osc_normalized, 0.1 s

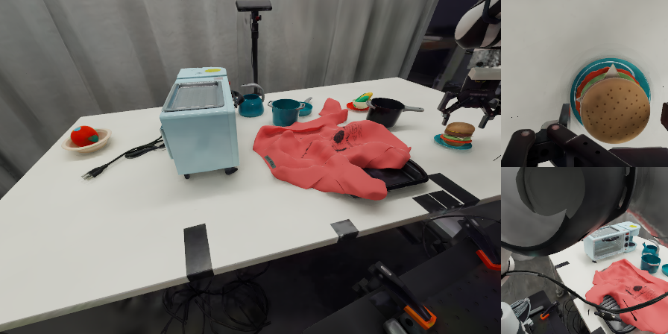R 427 -468 62, -20 11 -97, 74 67 -7, 89. Camera 138 385 399, 73 -28 -62, -39 -92 -4

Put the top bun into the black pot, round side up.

[0.000, 0.000, 0.000, 0.000, 0.000, 0.000, -1.00]
